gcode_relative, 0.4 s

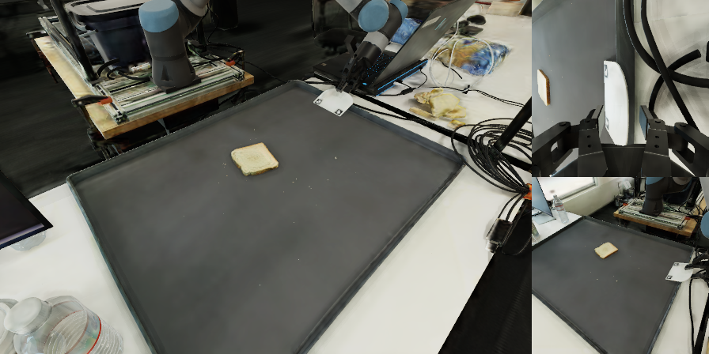R 460 391 46, 0 -71 -71, 0 71 -71, 40. Camera 908 -357 468, -52 46 -72, 66 75 1

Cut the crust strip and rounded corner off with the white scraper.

G91 G1 X0.0 Y-2.2 Z-1.6 A0.0 B0.0 C0.0 S39.7
